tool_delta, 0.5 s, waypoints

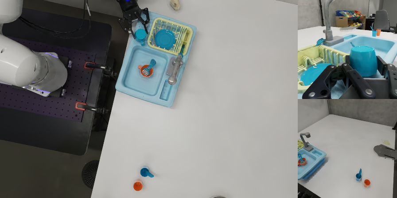R -36 929 342, 36 10 -93, -93 4 -36, 56. Camera 1053, 0 100 6, 100 0 0

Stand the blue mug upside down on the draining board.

R504492498501500502460
